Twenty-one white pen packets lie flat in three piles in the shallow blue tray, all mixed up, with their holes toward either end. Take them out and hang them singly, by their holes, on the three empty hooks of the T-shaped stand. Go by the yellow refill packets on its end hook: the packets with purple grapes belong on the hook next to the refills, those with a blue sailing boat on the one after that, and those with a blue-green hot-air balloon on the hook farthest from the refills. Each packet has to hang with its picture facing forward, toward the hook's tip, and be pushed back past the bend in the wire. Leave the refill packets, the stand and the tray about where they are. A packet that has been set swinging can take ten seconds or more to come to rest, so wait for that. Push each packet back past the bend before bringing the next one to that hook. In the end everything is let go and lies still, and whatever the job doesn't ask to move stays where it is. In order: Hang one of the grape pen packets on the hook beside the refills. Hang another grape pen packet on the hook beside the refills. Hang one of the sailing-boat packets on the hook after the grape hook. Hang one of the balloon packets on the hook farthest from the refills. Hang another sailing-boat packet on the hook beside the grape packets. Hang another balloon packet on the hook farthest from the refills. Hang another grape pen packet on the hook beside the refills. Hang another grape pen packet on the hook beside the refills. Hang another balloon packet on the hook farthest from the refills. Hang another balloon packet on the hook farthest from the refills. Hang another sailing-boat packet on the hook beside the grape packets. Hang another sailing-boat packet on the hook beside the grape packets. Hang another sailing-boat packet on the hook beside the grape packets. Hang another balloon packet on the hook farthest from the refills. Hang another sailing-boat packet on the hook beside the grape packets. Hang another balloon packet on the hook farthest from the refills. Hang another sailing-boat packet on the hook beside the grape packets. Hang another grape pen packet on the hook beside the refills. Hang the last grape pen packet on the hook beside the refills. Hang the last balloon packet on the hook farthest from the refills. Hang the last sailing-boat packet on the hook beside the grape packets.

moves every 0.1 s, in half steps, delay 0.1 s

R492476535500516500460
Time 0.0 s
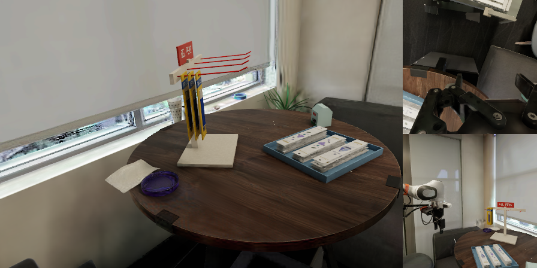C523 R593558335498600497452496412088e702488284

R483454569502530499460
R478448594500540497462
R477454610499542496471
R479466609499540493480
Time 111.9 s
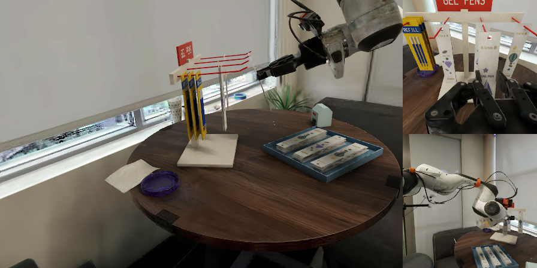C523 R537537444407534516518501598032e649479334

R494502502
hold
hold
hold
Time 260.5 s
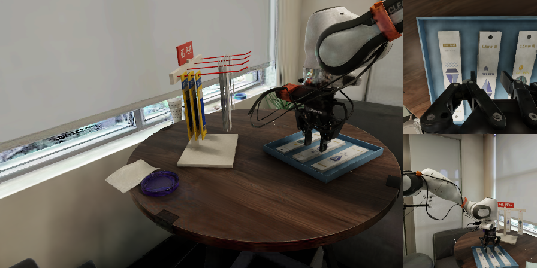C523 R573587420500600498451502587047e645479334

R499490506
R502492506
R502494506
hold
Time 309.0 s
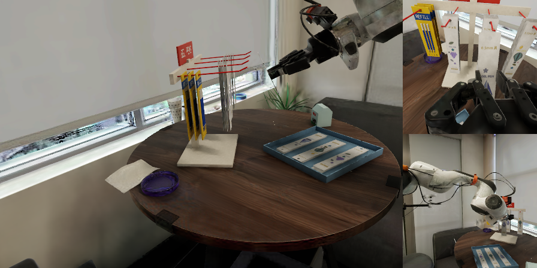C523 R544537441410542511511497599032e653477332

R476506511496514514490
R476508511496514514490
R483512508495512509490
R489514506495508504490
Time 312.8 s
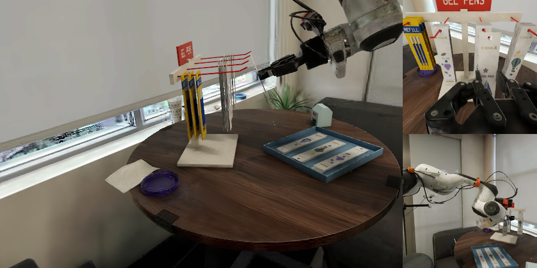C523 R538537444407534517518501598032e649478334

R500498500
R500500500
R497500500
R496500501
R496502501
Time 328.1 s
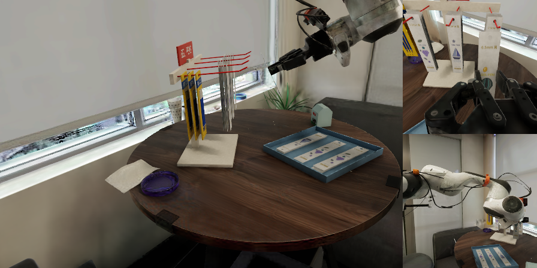C523 R549538461409541512513499599032e647482344

R481500531500508510490
R480502529501508507490
R477502529501508507490
R481502528502506506490
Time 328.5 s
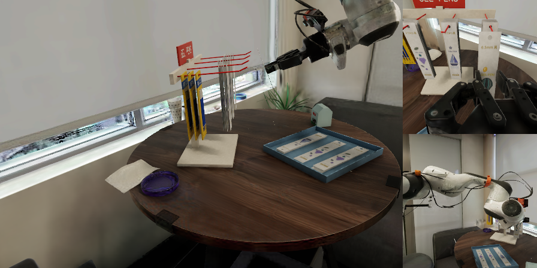C523 R546537462408536515516501599032e646483344

R487504526501504504490
R491506525
R495506522
R496506521
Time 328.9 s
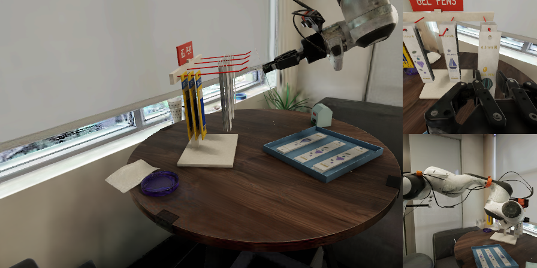C523 R545537463407534515517502599032e646484345

R495504519
R496504518
R496504514
R496502508
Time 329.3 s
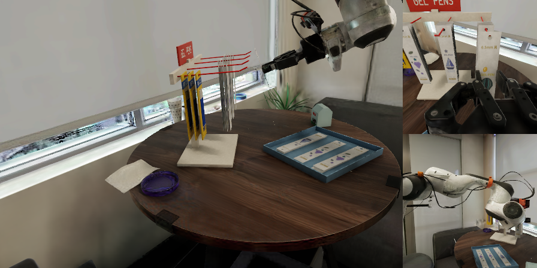C523 R545537465407534516518502598032e645484346

hold
hold
hold
hold
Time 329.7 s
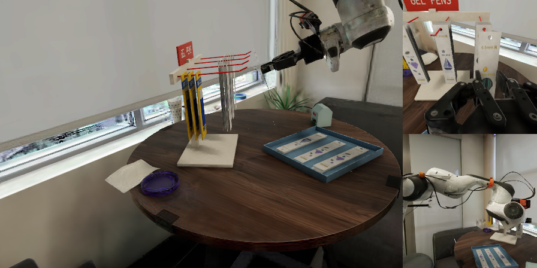C523 R544537466407534517518501598032e645485347

R503500498
R502500496
R502500496
R502500496
R502500496
R502500496
R496500498
R489500499
R489500499
R490500500
R491500502
R494500502
R494500502
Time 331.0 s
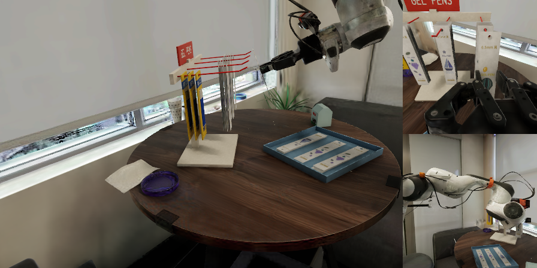C523 R543537465407533517518501598032e644485347

R494500502
R494500502
R495502504
R495502504
R498502504
hold
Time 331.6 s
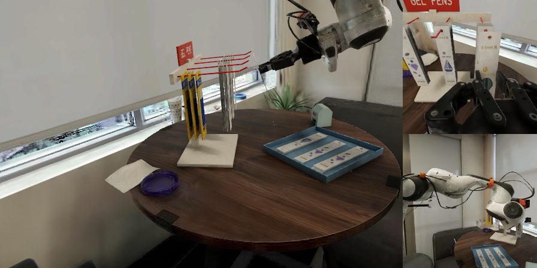C523 R542537466407533517518501598032e644485347

hold
hold
R500500500
R498500501
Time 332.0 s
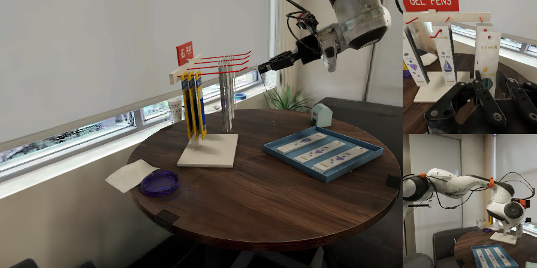C523 R542537466407533517518501598032e644485348

R497500500
R496502501
R493504501
R493504501
R491504502
R491504502
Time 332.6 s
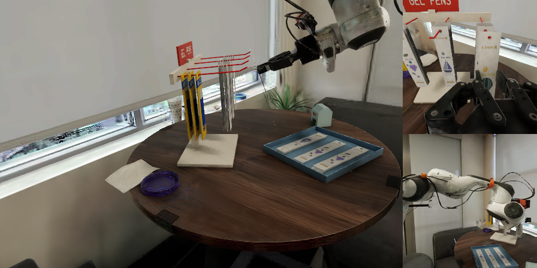C523 R541538466407534517518501598032e643486348

R493504501
R496502501
hold
hold
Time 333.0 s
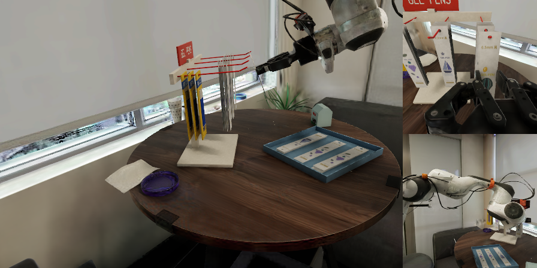C523 R540538466407534517518501598032e643486349

hold
R491504502501500502490
R484506502502500503490
R472510504503500513490
R462514507507500522490
R453514509511500530490
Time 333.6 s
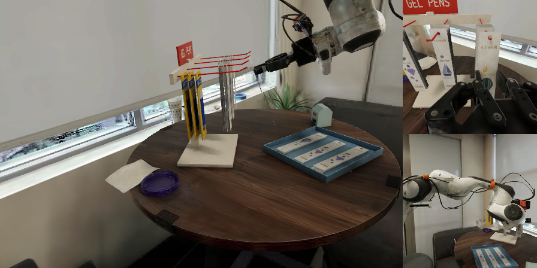C523 R538538467406530517519503598032e642487349

R452512510512498531490
R456506509511496530490
R471498505510494523490
R478498505508494519490
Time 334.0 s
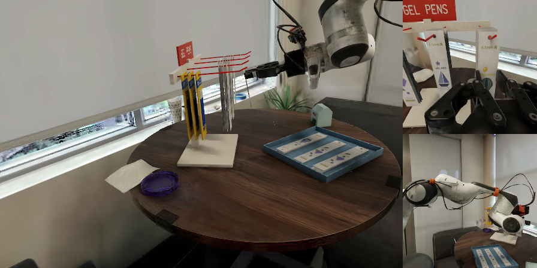C523 R531541468403516520521503598032e639490353

R482498504508494517490
R483496501508496517490
R483496501508496517490
R483496501508496517490
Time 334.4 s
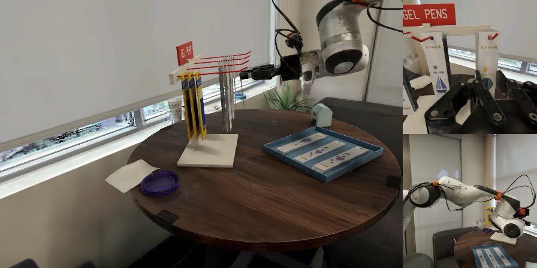C523 R527541469402508521521503598032e637493355

R484496502508494517490
R488496502508494514490
R493496501507494509490
R499496498508496507490
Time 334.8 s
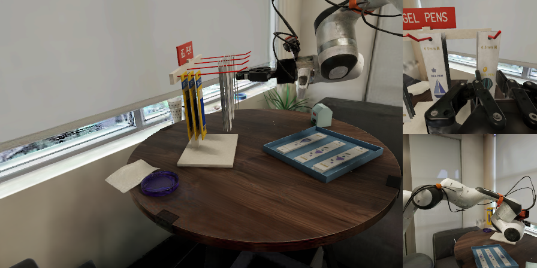C523 R524541469402503520520503598032e636494357

R502496499507496505490
R503496498507496505490
R505496496507496505490
R505496496507496505490
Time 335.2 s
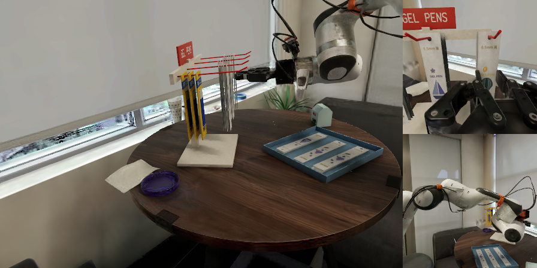C523 R524541470402502520520503598032e636495358

R505496496504496505490
R503496498
R502496496
R500498497
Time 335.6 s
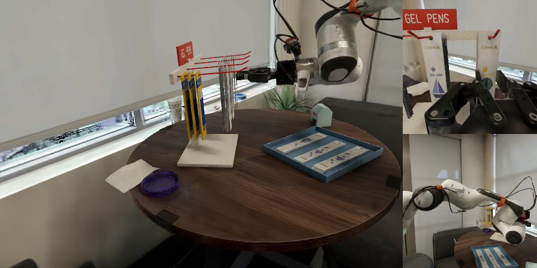C523 R525541470402500519519501598032e636495359

R499498496
hold
hold
hold
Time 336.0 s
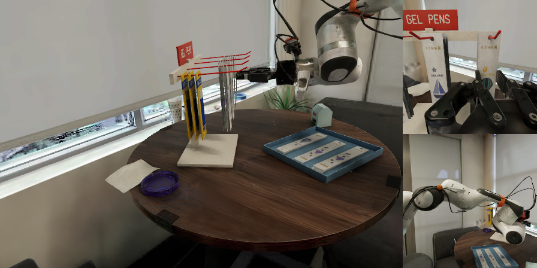C523 R524540469402499518518501598032e637495359

hold
R502500499500500500515
R502500499500500500515
R531500494500500500515
R560500488500500500509
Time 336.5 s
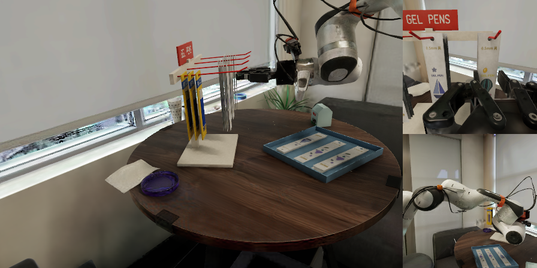C523 R524540469402499518518501598042e637495359

R579506478502496483500
R588512466504490466500
R581520451507484451500
R574522442506482447500
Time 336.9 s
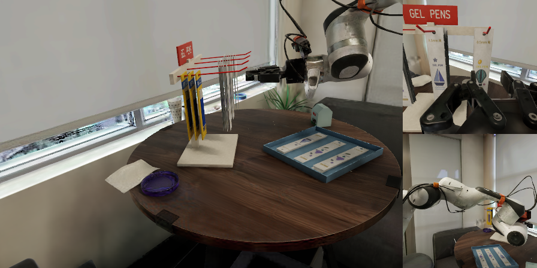C523 R533542469401506516516497599047e640492357

R567532439504482443500
R562542440502484442500
R558550441504486441500
R556552445507488441500
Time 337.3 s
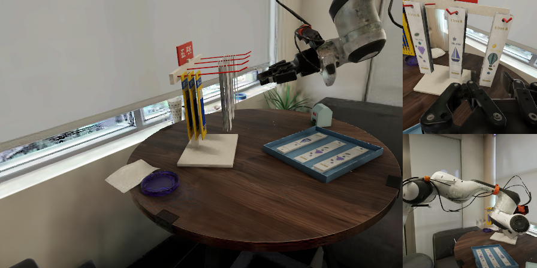C523 R542545462405531505502490599047e644488352

R553552448507488441500
R553552451508490440500
R552552453510490441500
R552550456510490441500
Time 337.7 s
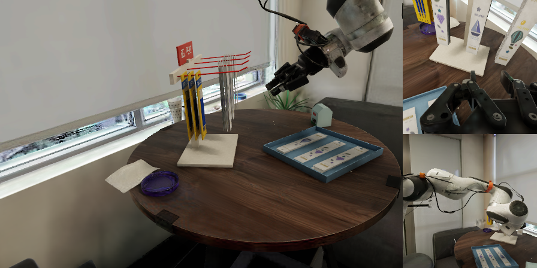C523 R548553454417556497488487598047e645485347

R551550457511490443500
R549550459512490442500
R547550460514490443500
R546550461514490443500
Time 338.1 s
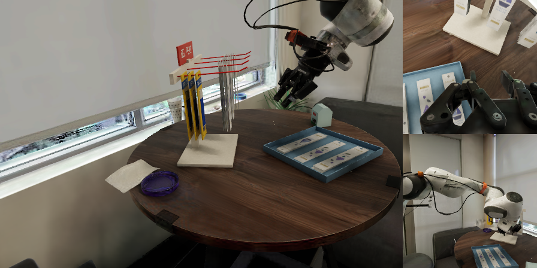C523 R554562446437577493475488596047e644483344

R544550465514488443500
R544550465513488446500
R541552468513488446500
R539552469512488447500
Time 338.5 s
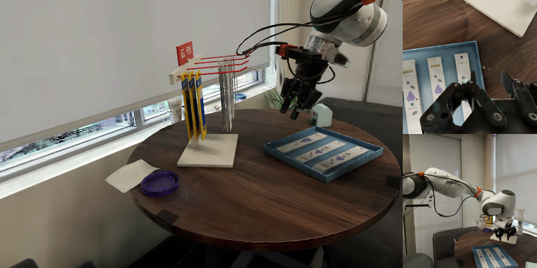C523 R559571440461592494464491593047e643483342

R531536481509492460500
R525534490509492463500
R523532497508494465500
R521532501510494467500
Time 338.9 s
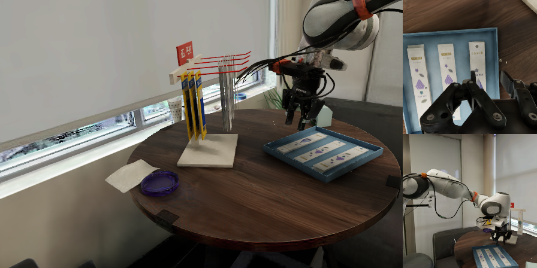C523 R563577435480598495456496590047e640483341

R514524504509496473500
R509518508508498478500
R507512512508498484500
R507510515507500487500
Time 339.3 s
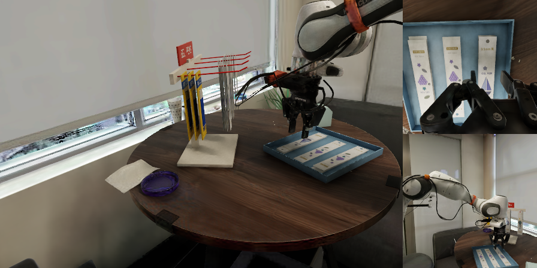C523 R565583433491600496453500588047e638484341

R505510516507500487500
R504510515507500487500
R501510514507500487500
R501504514507502489500
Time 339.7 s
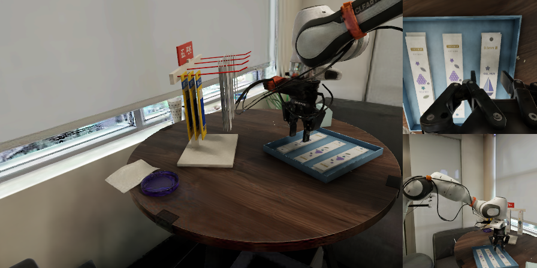C523 R566586433495600496451501587047e637485342

R500498516507502492500
R499492518508502494500
R499490518508502494500
R499488518508502494500
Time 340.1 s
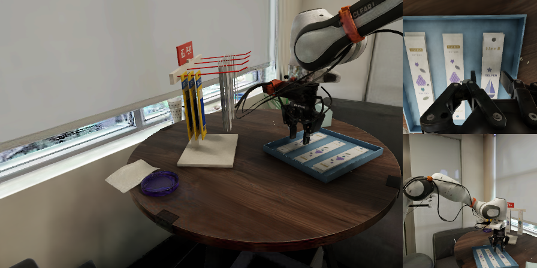C523 R566587433497600496451502587047e636485342

R499488518508502494500
R497490515506502495500
R497494510
R499500506
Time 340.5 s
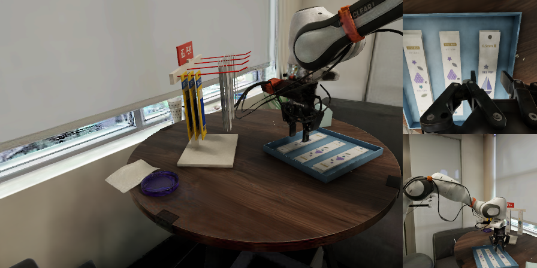C523 R566586435499600499452500588047e636485342

hold
hold
hold
hold
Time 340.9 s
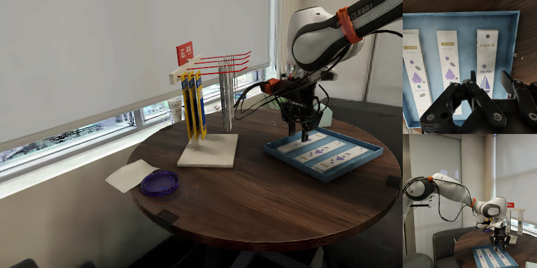C523 R566586435500600500452500588047e635486342

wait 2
R499506498
R498512497
R498518497
R498522497
R498524497
R496522498
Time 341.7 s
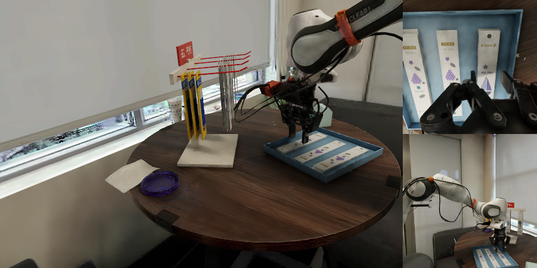C523 R566588435501600499452501588047e634486343

R494516499
R494510499
R493506501
R493504501
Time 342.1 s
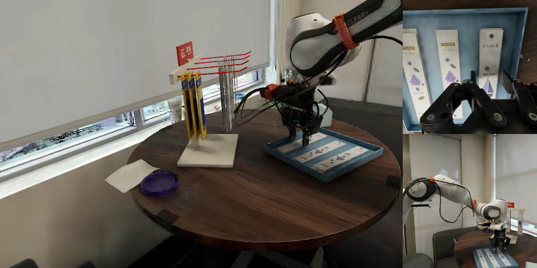C523 R566589435502600498452502588047e634487343

R493504501
R494506499
R496506498
R498506494
R498502494
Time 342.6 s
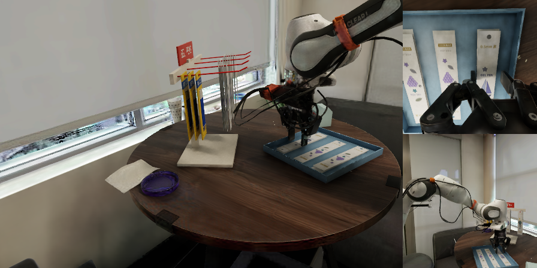C523 R566590436501600500452500588047e634487343

R498500494
R499496496
R499496496
R500496497
R500496497
R500496497
R502496496
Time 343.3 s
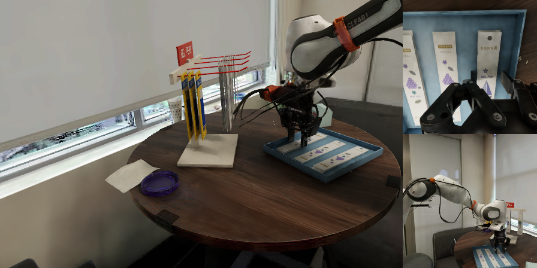C523 R565590435500600500452500588047e634487343

hold
hold
hold
hold
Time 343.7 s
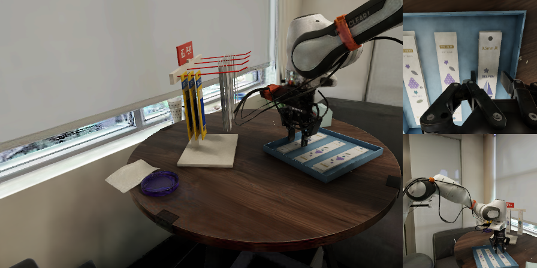C523 R565590435500600500452500588047e634486343

hold
hold
R500502503497500500460
R500502503497500500460
R500502503499498498460
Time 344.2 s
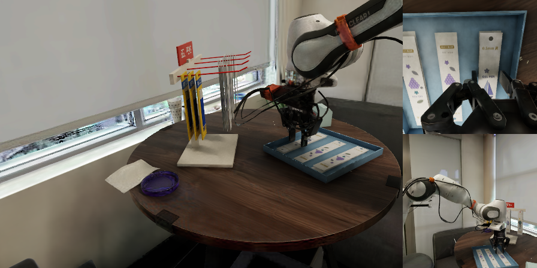C523 R565590435499600499452500588040e634486343

R500502503499498498465
R498502501499498498468
R498502501499498498468
R500472503499498498468
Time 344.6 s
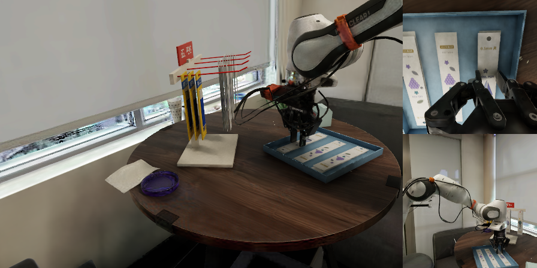C523 R565590435499600499452500588032e634486343

R500440503
R497418502497506512490
R497406502495514529490
R497404502492520542490
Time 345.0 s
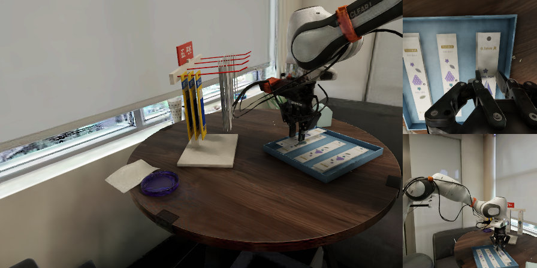C523 R564584435496600499453499588032e636486342

R498408501492524547490
R497416500493524549490
R492422496493524549490
R486426498494526551490
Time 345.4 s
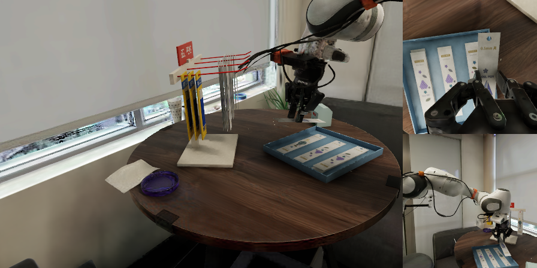C523 R562570437472596495465495593032e643482339

R483428501496526549490
R481430502496528549490
R480430503496528549490
R477432506496528549490
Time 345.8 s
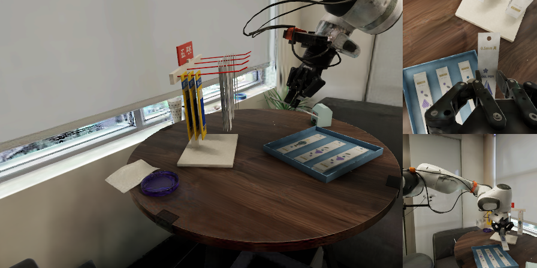C523 R558558438448585496479491597032e648479336

R475432507494528548490
R471436508494528548490
R469440509494528548490
R463446511493528549490
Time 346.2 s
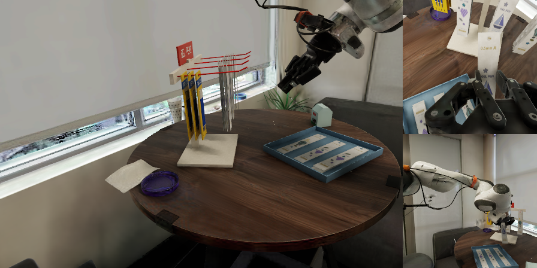C523 R552546440427568501494492599032e651478334

R459452512492528547490
R466466512494526541490
R473480508495524532490
R482492506496520524490
